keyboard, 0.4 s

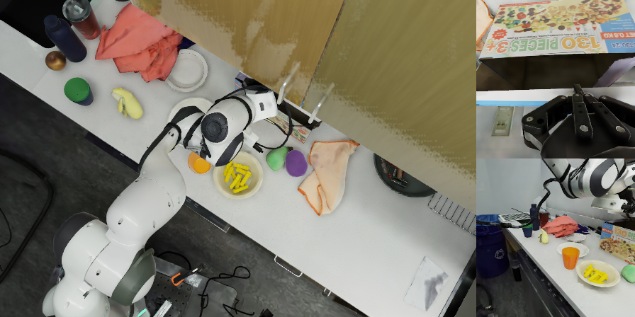R 96 1242 465, 44 71 55, -78 -1 63, 0. Camera 1460, 0 98 20, 100 0 0

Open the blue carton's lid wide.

> d23 r46 w28 i12 l9 x1
